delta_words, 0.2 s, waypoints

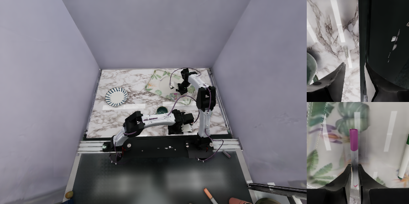R 249 919 609, -32 95 2, -4 -4 100, 11. L 128 882 252, 12 99 -6, 0 -6 -100, 37. Camera 959, 0 87 49, 100 0 0

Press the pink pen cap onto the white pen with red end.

R right 4 down 15 near 7 tipnear 3 tipright 1 close 11 L left 29 down 7 away 21 tipaway 3 ccw 3 tipleft 7 open 1
